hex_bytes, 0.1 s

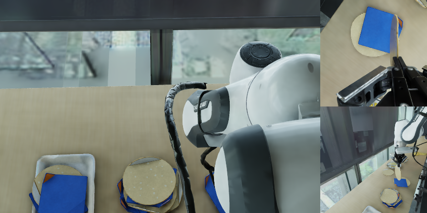R 173 1035 546, 0 100 0, -70 0 71, 3. Camera 1211, 0 85 53, 100 0 0

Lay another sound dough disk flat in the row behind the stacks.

7FD800807800800800F75
